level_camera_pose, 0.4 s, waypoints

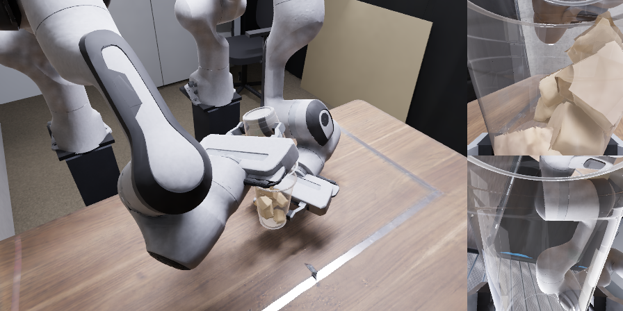R 49 348 490, 50 -25 83, -74 37 56, 69. L 91 553 474, -57 19 -80, -80 8 59, 70. Camera 642, 0 65 76, 100 0 0
R512587373550475583426537556069 L523638369443519420420508559070

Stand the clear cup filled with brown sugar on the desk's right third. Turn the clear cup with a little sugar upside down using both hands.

R513587372551476582425534557068 L522638369442519421420503559072
